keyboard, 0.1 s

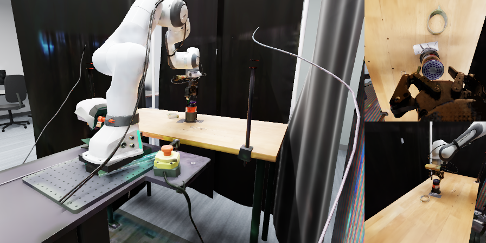R 61 213 1397, -2 100 0, 49 1 87, 83. Camera 339, 0 24 97, 100 0 0

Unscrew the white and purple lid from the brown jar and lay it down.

> x1
